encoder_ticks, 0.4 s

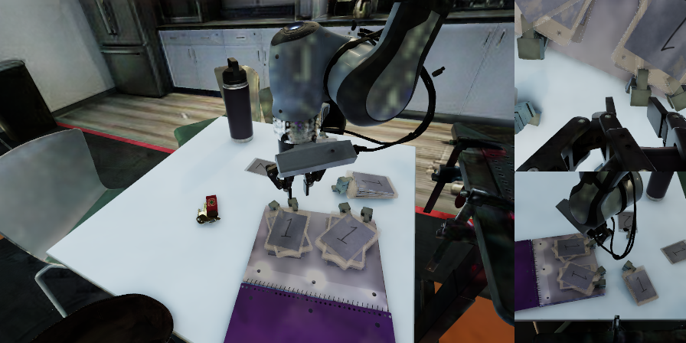R joints 3 39 7 -122 -28 158 90, 526 115 62, -2 -8 -100, 83 56 -6, 36. Camera 403 541 467, 37 -70 -61, -91 -42 -7
2086,2495,2131,660,1728,3843,3071,36

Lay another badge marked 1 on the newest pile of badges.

2105,2533,2112,689,1721,3870,3096,36
